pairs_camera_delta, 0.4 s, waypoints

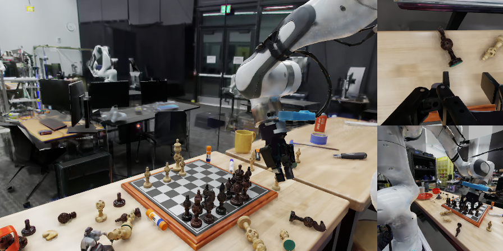R 275 147 668, 20 95 -23, -79 1 -62, 42. Camera 412, 3 -97 -24

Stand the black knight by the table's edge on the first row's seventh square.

position x=+41 y=+85 z=-34 rotation rx=+7.1 ry=-22.9 rz=-8.1 grip=+1
